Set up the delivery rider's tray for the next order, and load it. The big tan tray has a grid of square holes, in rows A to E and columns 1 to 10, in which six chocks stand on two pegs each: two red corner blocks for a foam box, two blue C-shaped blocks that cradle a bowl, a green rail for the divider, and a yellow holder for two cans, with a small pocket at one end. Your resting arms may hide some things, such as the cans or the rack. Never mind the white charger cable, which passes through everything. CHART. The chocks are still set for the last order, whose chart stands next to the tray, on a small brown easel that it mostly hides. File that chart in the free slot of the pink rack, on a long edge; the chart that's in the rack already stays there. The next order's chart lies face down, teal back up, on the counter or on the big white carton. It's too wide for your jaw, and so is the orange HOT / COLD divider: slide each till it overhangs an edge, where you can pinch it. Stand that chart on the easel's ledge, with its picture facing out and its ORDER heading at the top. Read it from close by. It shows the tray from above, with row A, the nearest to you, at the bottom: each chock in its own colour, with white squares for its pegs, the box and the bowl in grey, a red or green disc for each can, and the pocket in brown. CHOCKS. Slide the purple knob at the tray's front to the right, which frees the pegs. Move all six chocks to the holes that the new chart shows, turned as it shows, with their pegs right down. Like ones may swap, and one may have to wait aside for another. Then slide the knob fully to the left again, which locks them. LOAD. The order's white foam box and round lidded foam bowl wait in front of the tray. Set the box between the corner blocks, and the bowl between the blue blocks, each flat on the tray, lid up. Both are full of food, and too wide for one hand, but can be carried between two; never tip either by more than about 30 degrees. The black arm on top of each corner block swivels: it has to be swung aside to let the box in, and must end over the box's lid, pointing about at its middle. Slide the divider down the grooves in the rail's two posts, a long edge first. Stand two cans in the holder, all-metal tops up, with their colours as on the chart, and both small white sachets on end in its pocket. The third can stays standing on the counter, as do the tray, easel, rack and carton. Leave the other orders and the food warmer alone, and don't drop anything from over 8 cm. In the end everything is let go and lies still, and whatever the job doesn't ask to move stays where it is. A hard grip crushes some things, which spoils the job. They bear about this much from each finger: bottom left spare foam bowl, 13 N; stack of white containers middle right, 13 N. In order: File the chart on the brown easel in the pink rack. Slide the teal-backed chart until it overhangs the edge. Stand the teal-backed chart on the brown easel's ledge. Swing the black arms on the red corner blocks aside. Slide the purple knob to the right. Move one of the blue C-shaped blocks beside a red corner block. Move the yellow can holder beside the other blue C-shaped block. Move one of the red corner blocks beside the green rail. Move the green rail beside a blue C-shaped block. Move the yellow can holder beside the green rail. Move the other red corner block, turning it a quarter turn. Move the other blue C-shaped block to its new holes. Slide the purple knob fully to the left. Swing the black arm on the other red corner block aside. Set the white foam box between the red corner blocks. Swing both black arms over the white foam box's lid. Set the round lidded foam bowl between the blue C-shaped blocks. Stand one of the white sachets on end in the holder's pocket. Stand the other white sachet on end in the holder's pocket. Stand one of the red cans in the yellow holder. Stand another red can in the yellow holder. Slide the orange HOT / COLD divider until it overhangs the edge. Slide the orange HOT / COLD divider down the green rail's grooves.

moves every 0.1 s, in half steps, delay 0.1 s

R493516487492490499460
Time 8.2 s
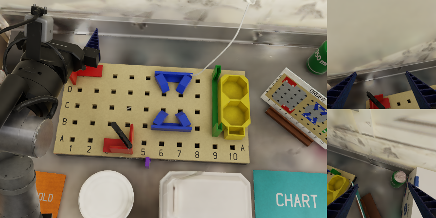C570 R615646343475560576595499532104e616630237 L458644352521526594597503478103e437667240

R486532473484478497460
R485538465480474498460
R485540465480474500469
R485540465480474500482
R485540463478472500494
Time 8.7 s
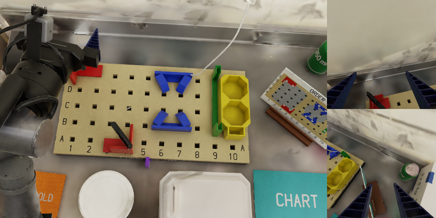C570 R611656334460572557585505553041e616626240 L458644352521526594597503478103e437667240

R485540463480472502500
R485540465480474502500
R485538465480474502500e496468526
R483534467482474503500e494466529
R496524480488486501500
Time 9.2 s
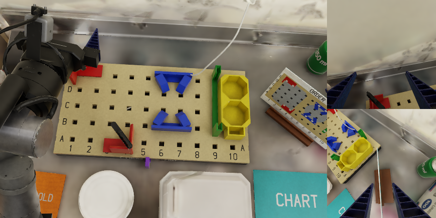C570 R606666325448579531568516572041e615620246 L458644352521526594597503478103e437667240

R500508496
hold
hold
hold
R488514503
R481526508
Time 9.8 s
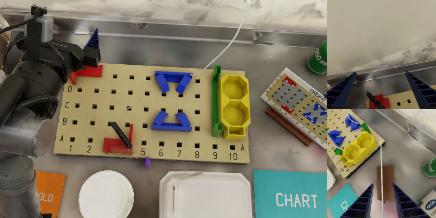C570 R605667325447580529567518572041e614619248 L458644352521526594597503478103e437667240

R481530508
R490518503
R492514503e507498489
R492514505e507496489
R496516500
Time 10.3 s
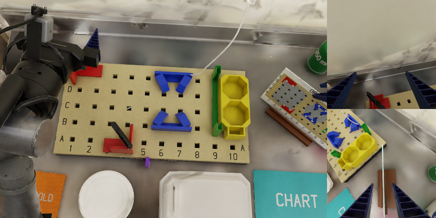C570 R602672326447579529566518573041e614621248 L458644352521526594597503478103e437667240

R494512502
R492514503
R492514503
R492514503
R496508500500502500460
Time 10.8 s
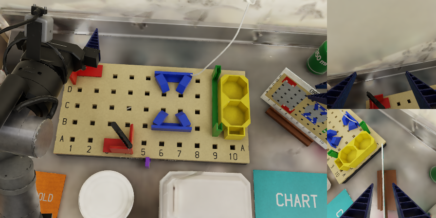C570 R600675327447580529566518573041e613622248 L458644352521526594597503478103e437667240

R498504500500502500460
R500500500502500500474
R502500500502500500494
hold
hold
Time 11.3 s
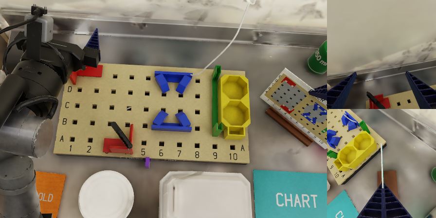C570 R600676327447579530567518572003e614622247 L458644352521526594597503478103e437667240

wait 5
R502474502
R502448502
R503422482500506500498
R505412457500512502498
R520426428502518500498
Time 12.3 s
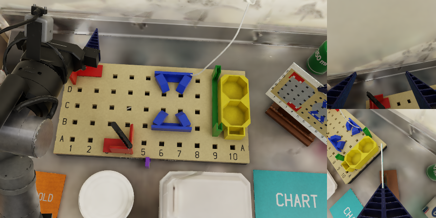C570 R601662323448579532571519568003e618617240 L458644352521526594597503478103e437667240

R531442413502524498498e556460375
R551454416502530494498e546452370
R568462420501534492498
R583466439503536492498
R597466458505536490498
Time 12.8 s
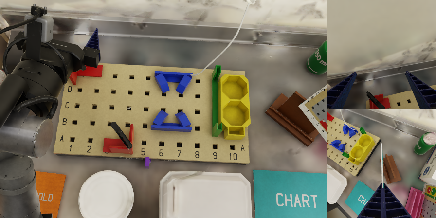C570 R616649303463580547588514545003e627611215 L458644352521526594597503478103e437667240

R607480479505536488498
R610496491505534488498
R601528504505528490498
R589556511503524490498
R555572506502516494498
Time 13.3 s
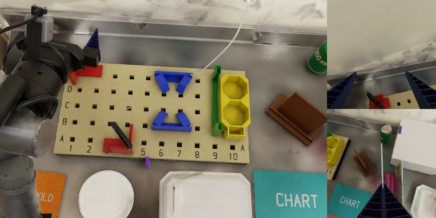C570 R643652302488581558598501520003e627612207 L458644352521526594597503478103e437667240

R524572502500506500498
R506544500
R500514502
R498498504
hold
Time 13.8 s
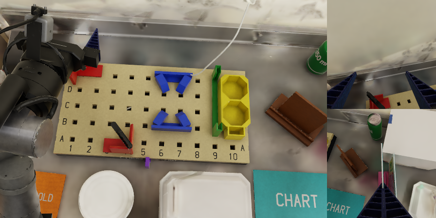C570 R646661302490581558599500517003e626616206 L458644352521526594597503478103e437667240

hold
R500516504
R502532504
R502544500
R500540500
R500534500
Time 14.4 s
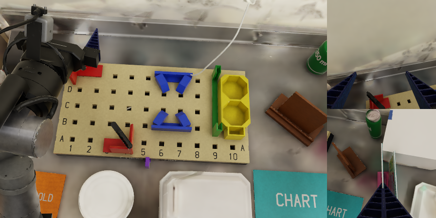C570 R647668303490581558599500517003e626618206 L458644352521526594597503478103e437667240

R500520500
R498518500
R498518502
R498518500
R500514500
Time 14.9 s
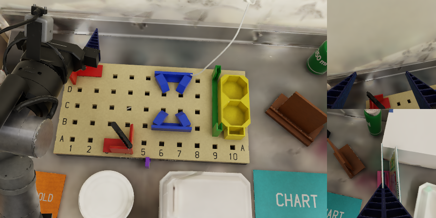C570 R647673303490581558599500517003e625621206 L458644352521526594597503478103e437667240

R500516500
R500516500
R500512500
R500506502
hold
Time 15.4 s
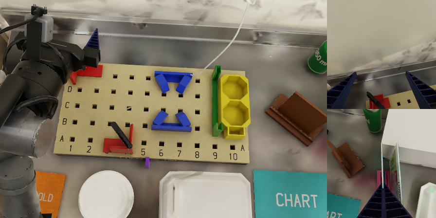C570 R647676303490581558599500517003e625622206 L458644352521526594597503478103e437667240

hold
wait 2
R498502500502502500514
R498502500502502500512
R500500498500500500508
hold
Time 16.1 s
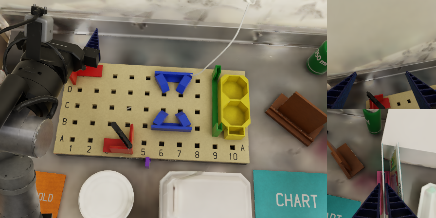C570 R647676303490580559599500517014e625623205 L458644352521526594597503478103e437667240

hold
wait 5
R503480484
R506460469
R503442468500500498540
R499434468500500500540
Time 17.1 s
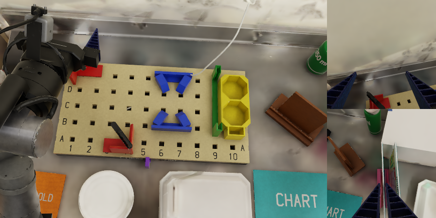C570 R647669298490581558599500516027e625621202 L458644352521526594597503478103e437667240

R464446471498502502540
R430464474496506504540
R409506471491510509540
R407540469487516513525
R407562467484522519509
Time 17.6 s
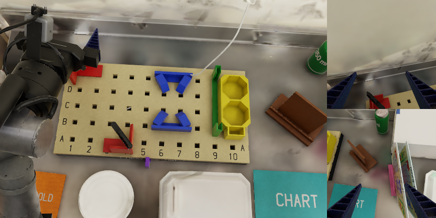C570 R631664291490583555600508506098e624619196 L458644352521526594597503478103e437667240

R407566469482528524500
R409566471476536526500
R409564471472542528500
R416558475472544526500e500520524
R420556476470546527500e498524530
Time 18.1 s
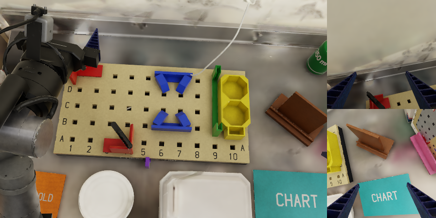C570 R609681284487591540589528465099e623624196 L458644352521526594597503478103e437667240

R424550478470548525500
R430548480468550523500
R436544481468552521500
R442542483467552517500
R444540482467552515500
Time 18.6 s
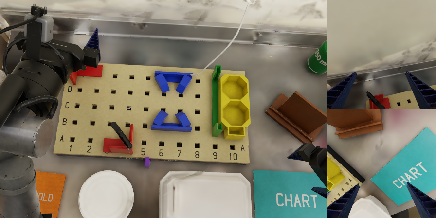C570 R592693278483597520553526419099e622629205 L458644352521526594597503478103e437667240

R445538484467552513500
R447536484467554509500
R449534484464554507500
R455530488468548505500
R463526491472542502500e495506535
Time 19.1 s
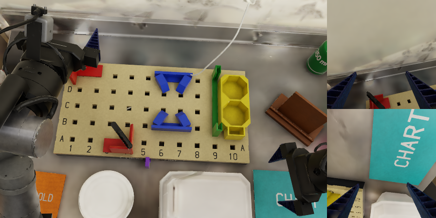C570 R579702274480598499505499400099e619635214 L458644352521526594597503478103e437667240

R477514494486522501500e502492520
R496504498
hold
hold
hold
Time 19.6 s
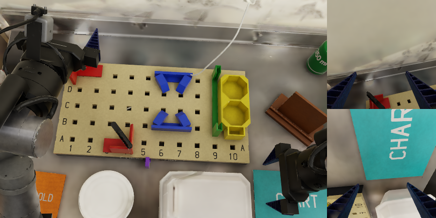C570 R577703273479598494495493400099e618636217 L458644352521526594597503478103e437667240

R500520498
R502538498
R500536494
R500526496
R498518498
R498514496e502496502
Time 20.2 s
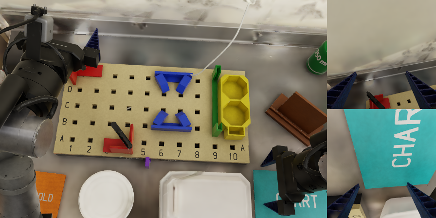C570 R577710273480598495495494400099e618638216 L458644352521526594597503478103e437667240

R496508478498492502500e507488491
R497504460498484500500
R494502448498476500500
R496502446498470500500
R500502446498468500500
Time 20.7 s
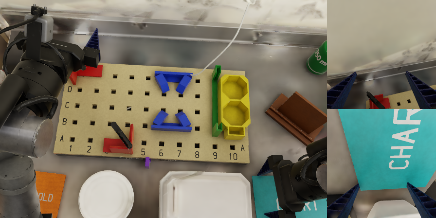C570 R576711265480598492512494401100e619635213 L458644352521526594597503478103e437667240

R501502444498468500500
R503502444498468500500
R506502445498468500500
R510502447498468500500
R514502447498468500500
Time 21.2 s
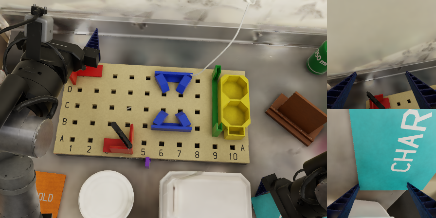C570 R577711252484598486541494409100e622630209 L458644352521526594597503478103e437667240

R516502449498468498500
R518502448498468498500
R511502467498482500500
R512504471498486500500
R517504468498482500500
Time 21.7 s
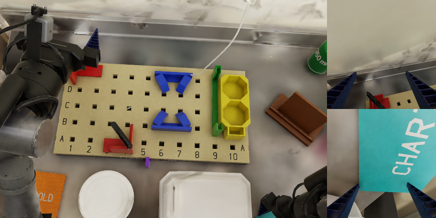C570 R580711244487598483560494420100e624626205 L458644352521526594597503478103e437667240

R500500500500500500500
R500500500500500500500
hold
R504502496
hold
